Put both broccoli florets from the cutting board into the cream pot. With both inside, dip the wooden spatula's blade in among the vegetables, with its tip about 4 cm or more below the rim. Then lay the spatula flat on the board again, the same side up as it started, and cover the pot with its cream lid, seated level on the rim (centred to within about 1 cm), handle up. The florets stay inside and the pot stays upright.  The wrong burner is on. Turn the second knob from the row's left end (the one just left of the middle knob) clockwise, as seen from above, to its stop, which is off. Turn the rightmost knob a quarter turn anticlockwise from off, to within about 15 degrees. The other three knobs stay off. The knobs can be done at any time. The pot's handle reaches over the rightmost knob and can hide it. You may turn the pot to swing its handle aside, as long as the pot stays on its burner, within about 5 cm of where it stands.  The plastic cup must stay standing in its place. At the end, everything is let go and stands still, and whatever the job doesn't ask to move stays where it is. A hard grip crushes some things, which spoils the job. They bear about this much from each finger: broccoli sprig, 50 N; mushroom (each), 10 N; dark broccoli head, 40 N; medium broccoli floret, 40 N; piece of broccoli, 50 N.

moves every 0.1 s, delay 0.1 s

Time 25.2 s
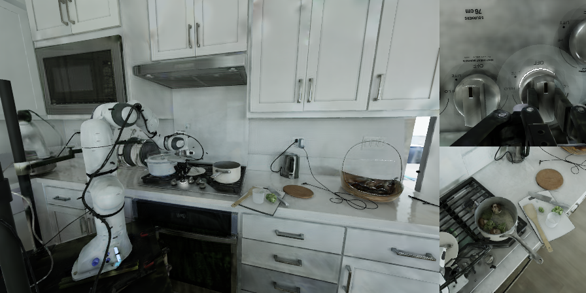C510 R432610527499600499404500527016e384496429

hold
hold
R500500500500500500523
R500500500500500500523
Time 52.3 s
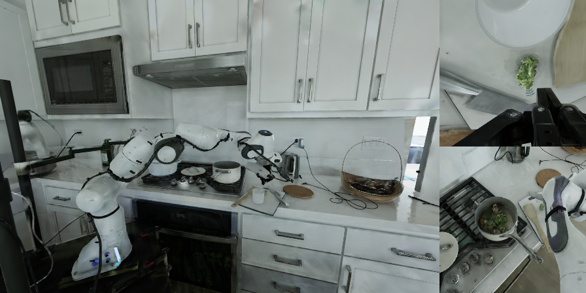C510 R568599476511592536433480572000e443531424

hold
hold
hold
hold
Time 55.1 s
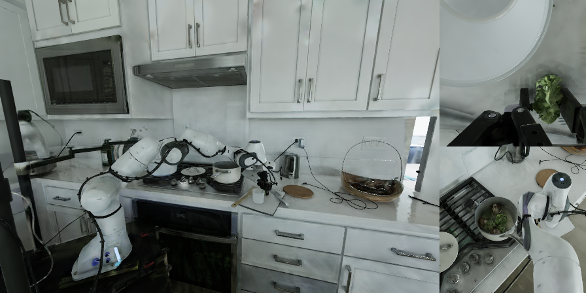C510 R574617481525596512458499591020e444537434

R497501497499502500480
R496501497499501500484
R495497496499501500484
R494492496499501500484
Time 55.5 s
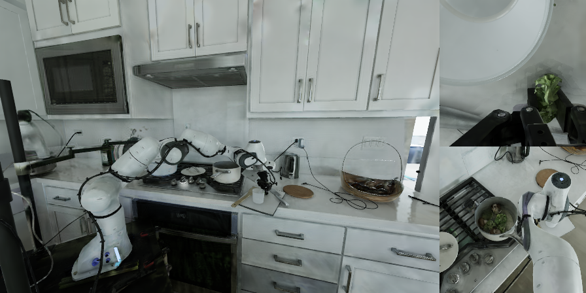C510 R574617481525596511459500591017e444537435

R490478495
R486465494
R482454493
R478449491
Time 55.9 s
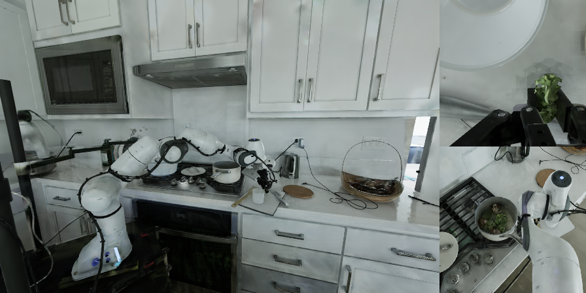C510 R574611480528595512459501591017e443534434

R477457491499500503490
R478468491499500503490
R481483493499500503490
R485493494499500503490
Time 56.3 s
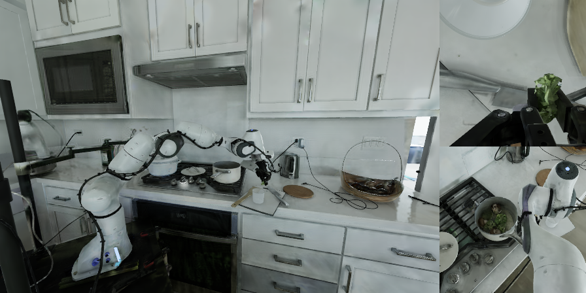C510 R571599479528595512459501591017e439529433

R487499495499500504490
R488499495499500503490
R489498496499500503490
R490497496
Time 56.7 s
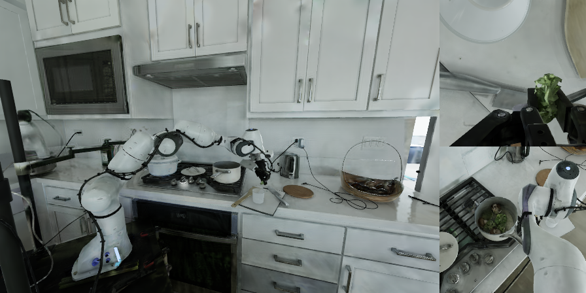C510 R570600479527596511459501591017e438527433

R491496497
R493496497
R496498498
R498500499
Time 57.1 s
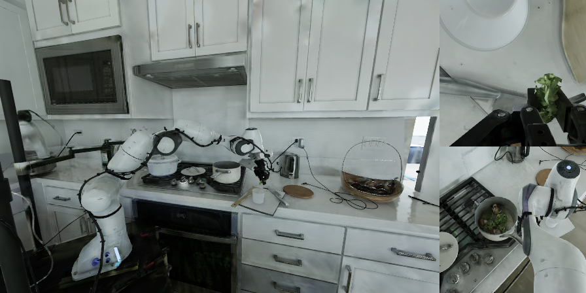C510 R568599478525596511459501591017e438526432

hold
R501502500
R502501501
R502500501
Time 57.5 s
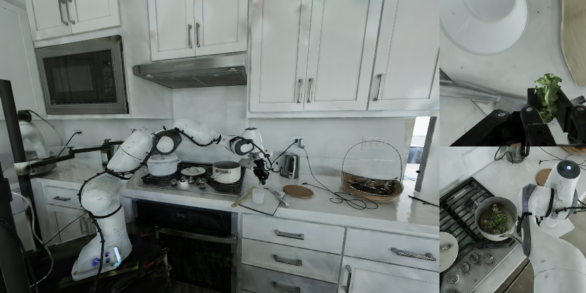C510 R567599478525596510459501591017e437525432

R502500501
R502500501
R502500501
R502500501
R502500501
R502500501
R502500501
R502500501
R502500501
R502500501
R502500501
R501495502500499500490
R499490503499497500490
R494475506498493500490
R487462508496489500490
R478443512494483501490
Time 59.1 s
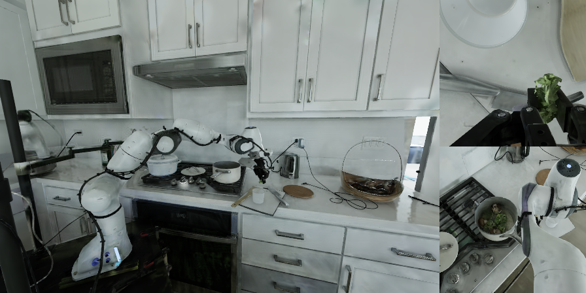C510 R568595479526596510456502590017e436524433

R471429514492479502490
R464428517489473503490
R459433519488469503490
R455451523486464503490
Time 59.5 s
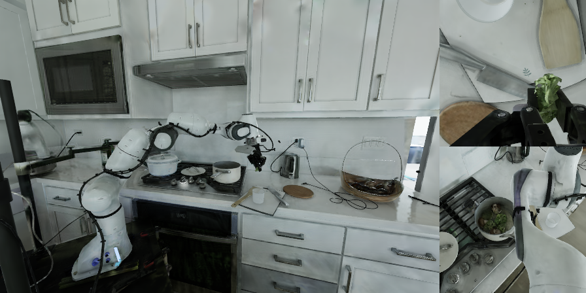C510 R559574484523597507437509577017e432520433

R453466525484461503490
R451483526483458503490
R449494526483457503490
R447501525483456503490
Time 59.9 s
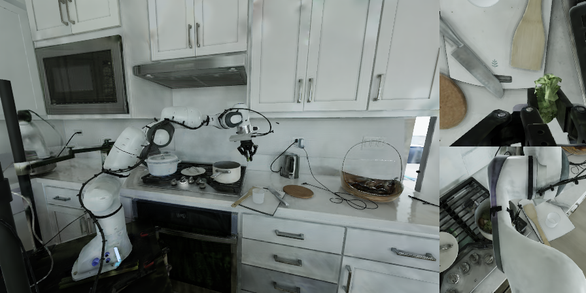C510 R546565493521598501413518545017e427516436

R444506523482456503490
R443509520482457503490
R442510519482458503490
R450522513485465503490
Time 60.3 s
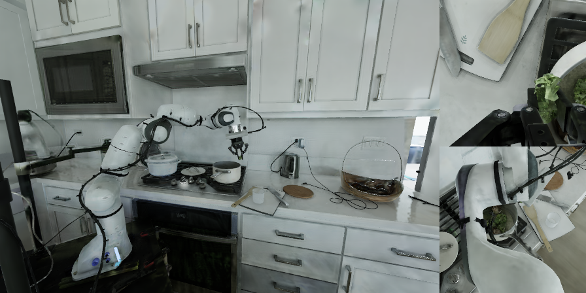C510 R532567503521598493402521502017e421513438

R458533507487471503490
R473548500491480502490
R484559496495487501490
R491564493498493500490
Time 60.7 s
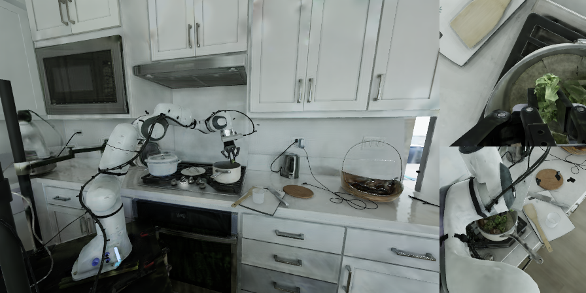C510 R523579507521597487404518478017e418510438

R494564493499495500490
R496555492
R497546494
R498534496
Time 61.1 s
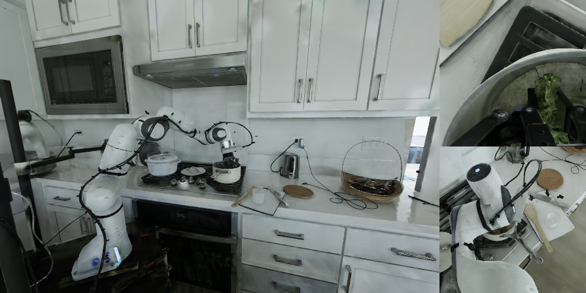C510 R522596506521597487405517474017e418510438

R499526497
R500515498
R500508498
R501504498501500499520
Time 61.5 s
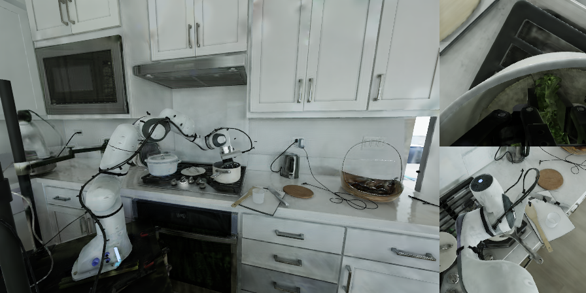C510 R522602506521597487405517474017e419511438

R501502498501500499520
R501502498501500500520
R500502498501500500511
R500502498
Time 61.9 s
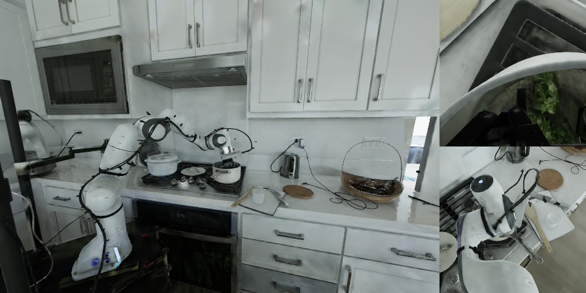C510 R522603505521597487405517474037e419511438

hold
hold
R498499500
R498498500
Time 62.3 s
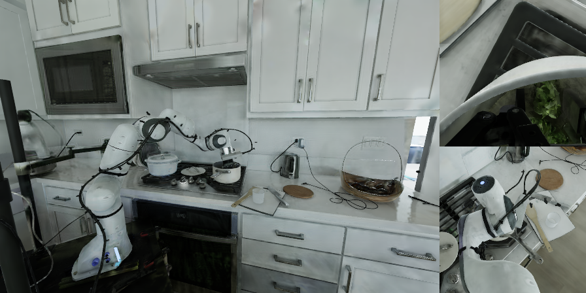C510 R522603505521597488405517474037e419511438

R498498500
R498498500
R498498500
R498499500
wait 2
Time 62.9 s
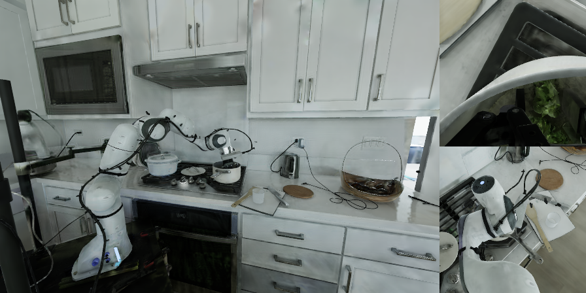C510 R522603505521597488405518474037e419511438

hold
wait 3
R500493500
R500487500
R500469500
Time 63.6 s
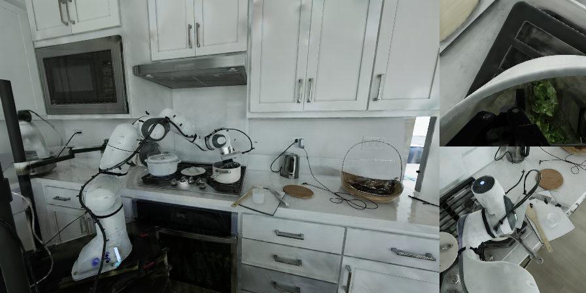C510 R522602505521597488405518474037e418510437

R500453500
R500433499
R500418500
R500422496502503501522
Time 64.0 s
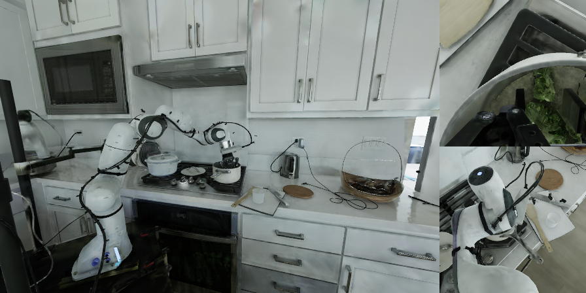C510 R522587505522597489405519474037e415508436

R500432492505506501522
R500453477512514502518
R499469464518520502509
R498481450524527502500
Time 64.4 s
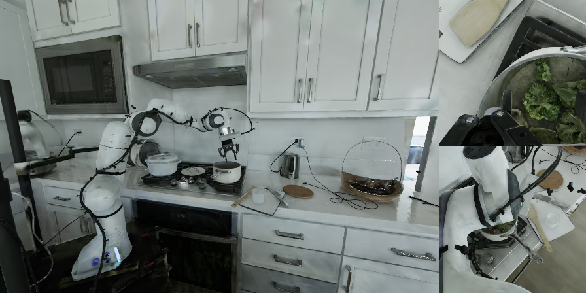C510 R521568501521598497403520485059e409503431

R496487442527531501500
R491495436529532500500
R487501434529532500500
R483514432527531499500
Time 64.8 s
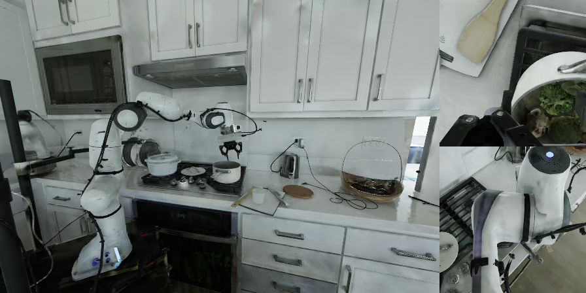C510 R523564484522595521404517521059e399498422

R482525431524529500500
R482542432520524499500
R483554434517519499500
R485563438514515499500
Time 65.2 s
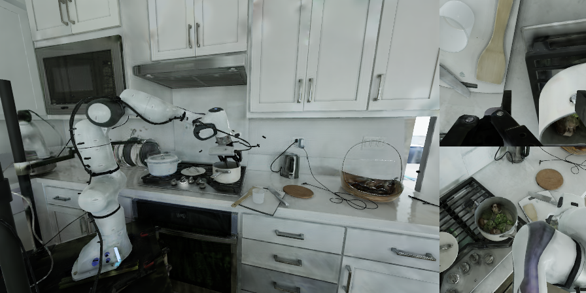C510 R519576460530587538415507552059e387494414

R487567441511512499500
R490560449509510499500
R492551457507508499500
R497535471505505499500
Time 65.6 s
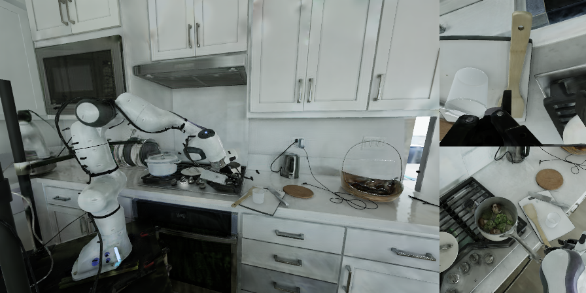C510 R516593445535583543421501562059e385494412

R501524482503503499500
R505512493
R507505500
R508501503
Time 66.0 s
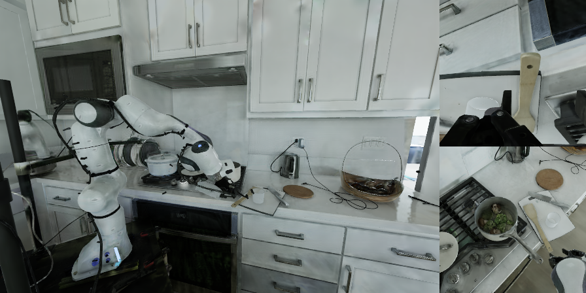C510 R514599439536582544424499565059e386494411

R508500504
R508500504
R508499504
R507499504
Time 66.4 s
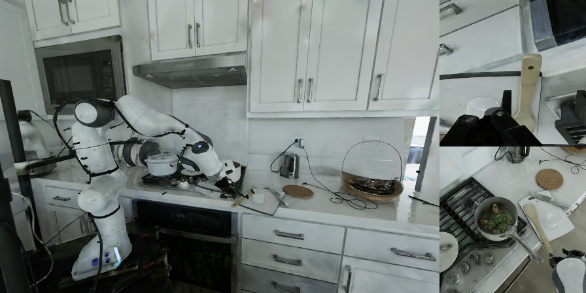C510 R515599439537582544423500564059e386494411

R506499503
R503500502
hold
hold
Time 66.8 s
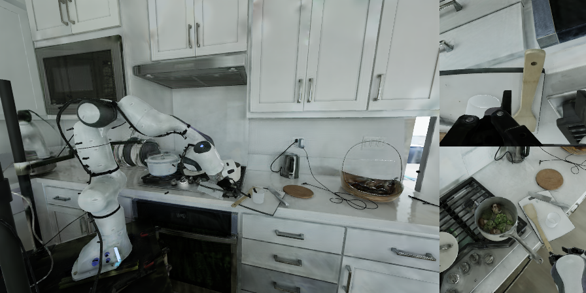C510 R516599440537582544423500564059e388494412

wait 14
R500503502
R502508504
R507521510
R512534515
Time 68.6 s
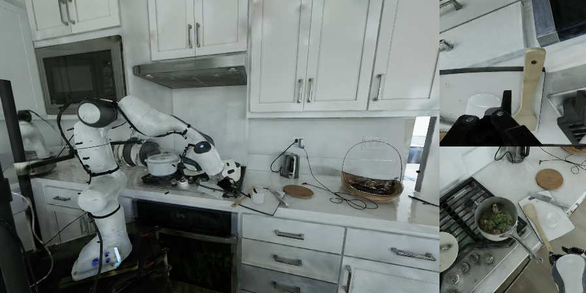C510 R517599441537581545423500564059e389495412

R516544519498499501500
R519549520
R521543518
R523536516
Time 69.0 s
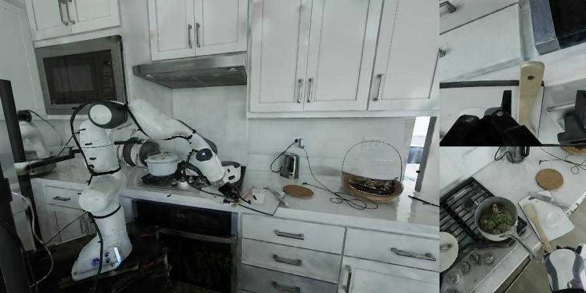C510 R518611446536582544423500564059e396496415

R521528513
R520522511
R516515507
R513509505
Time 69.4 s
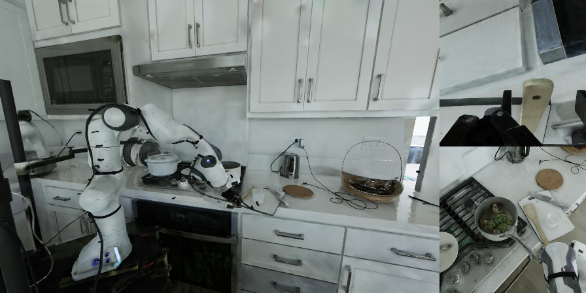C510 R522617449536582544423500564059e403499417

R510506503500499499460
R508504502500499499460
R507504502500499500460
R507504502500499500460
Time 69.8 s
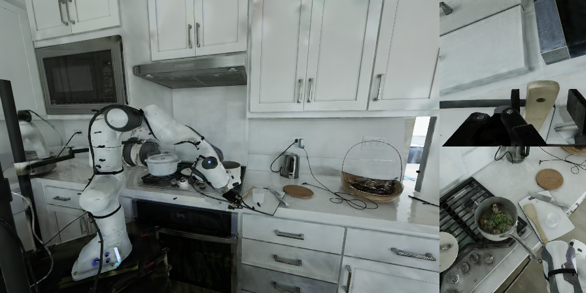C510 R522618450536582544423500563035e405499418

R506504502500499500465
R504504502500499500475
R502498501500500500475
R501492500500500500475
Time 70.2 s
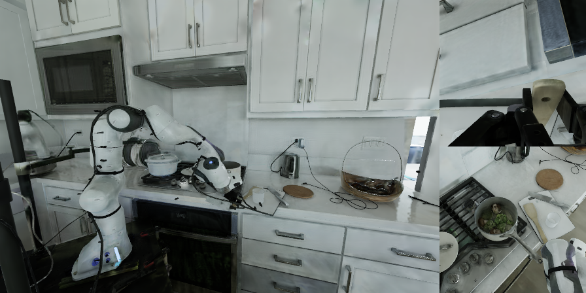C510 R524618450536582544422500563025e406500418

R499479500
R498467500
R496464499
R494465499
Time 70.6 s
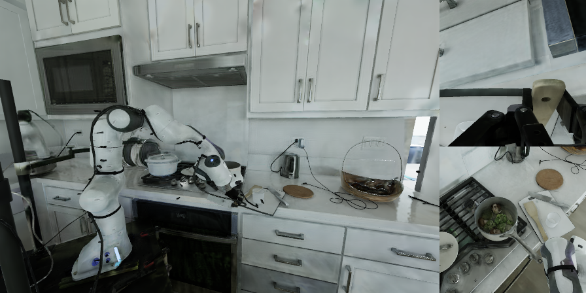C510 R526614450537582543422502563025e405499418

R491475499
R489484498502500503490
R489491498501500503490
R489494497501500503490
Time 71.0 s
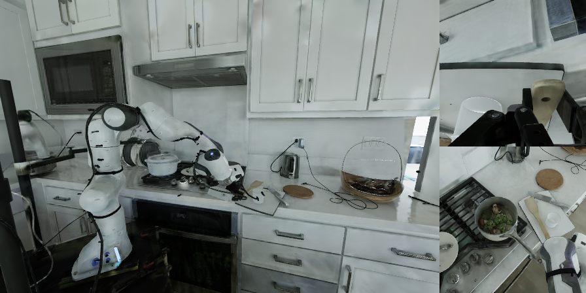C510 R527609451538581544422503563025e402498417

R489495497501500503490
R489495497501500503490
R490494497
R491495498
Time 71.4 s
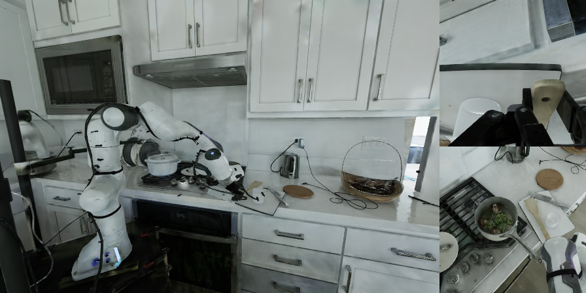C510 R526608451537582544422501563025e402498417

R493497499
R495500500
R497501500
R499502500
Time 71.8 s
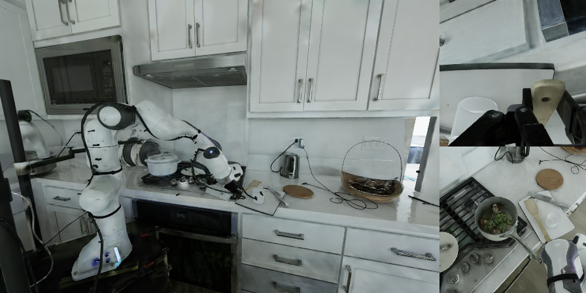C510 R524607450536582545422500563025e400497416

hold
R502501500
R502500500
R502500500
R502500500
R502500500
R502500500
R502500500
R502500500
R502500500
R502500500
R502500500
R502500500
R503494500
R503488500499500501490
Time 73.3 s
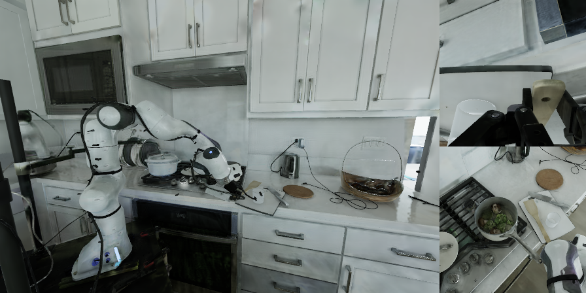C510 R523607450536582544422500563025e399497416

R503471501497501503490
R502456502495501505490
R501434504493501507490
R500419505492501509490
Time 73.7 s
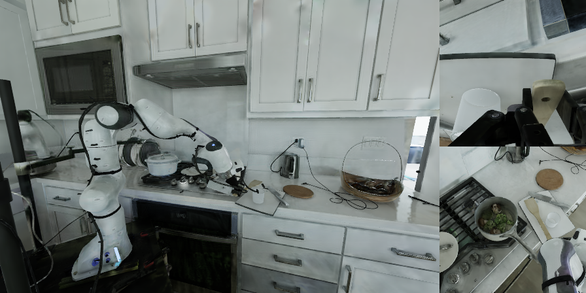C510 R525598451533586539422502562025e396496415

R500409504490502511490
R501406503489502512490
R501408503488502512490
R501411506487501513490
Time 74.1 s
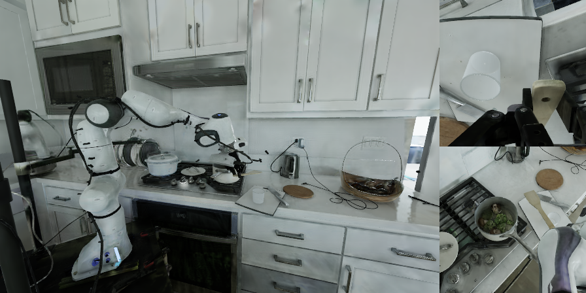C510 R525570452525593528422502562025e391495414

R489421513486499513490
R478430519485497513490
R461447527485493513490
R447459531485491512490
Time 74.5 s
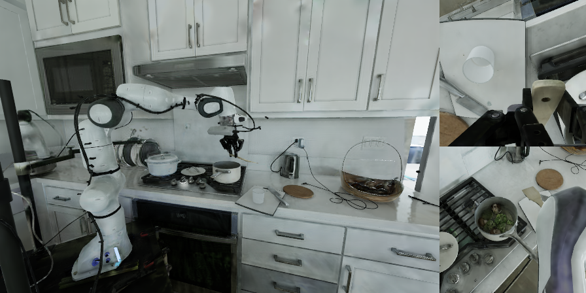C510 R514544456512598513419502558025e391495416

R438469533486490511490
R433473532486489510490
R440484528488491509490
R448494524489492508490
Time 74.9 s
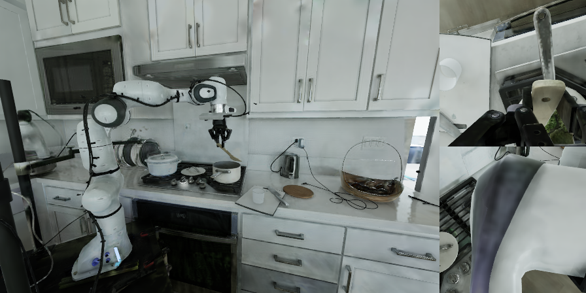C510 R496536466501600500412501548025e389495418

R468517518491495506490
R483535515493497505490
R494546511495499504490
R500549510497500503490
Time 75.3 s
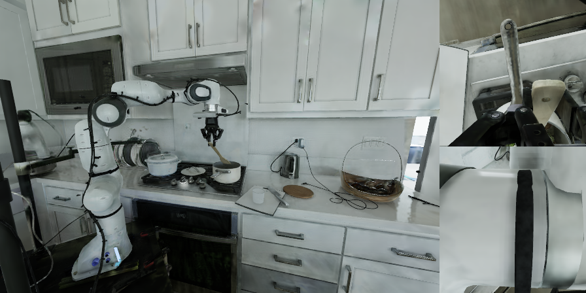C510 R489542470497600493411500545025e388495419

R503542509
R503534508
R501521506
R500512505
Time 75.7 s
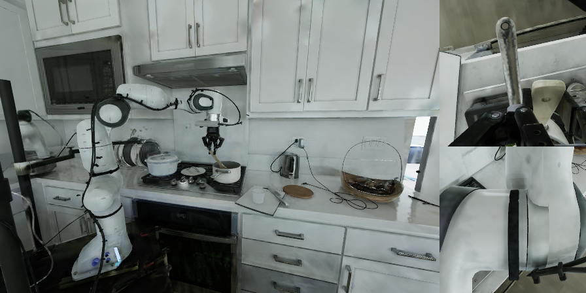C510 R491552471495600492411499545025e389495419

R499506505
R499504505
R499504504
R499504504
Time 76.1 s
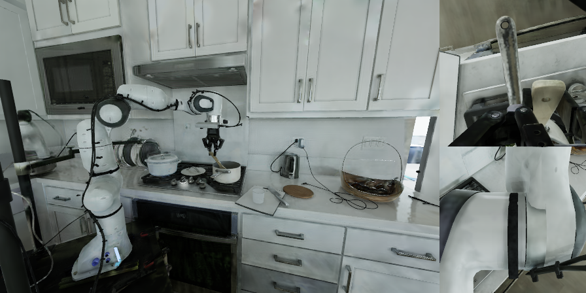C510 R491553472495600492411499545025e389495419

R499504503
R498503502
R498501500
hold
